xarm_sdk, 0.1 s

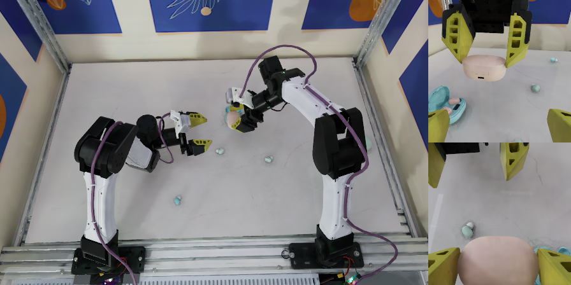R 400 -62 122, -1 73 -69, 100 5 3, 60. L 364 25 105, 17 -98 -1, -98 -17 0, 75. Camera -179 -1 959, 51 0 -86, -2 -100 -2
right.set_servo_cartesian([399.9, -62.4, 122.3, 177.1, -46.6, 94.8])
right.set_gripper_position(547)
left.set_servo_cartesian([363.8, 25.0, 105.3, 158.4, -89.5, -58.4])
left.set_gripper_position(683)

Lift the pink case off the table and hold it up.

right.set_servo_cartesian([379.1, -43.0, 132.9, 181.8, -51.0, 96.2])
right.set_gripper_position(504)
left.set_servo_cartesian([363.8, 23.1, 100.5, 108.6, -88.9, -9.5])
left.set_gripper_position(685)
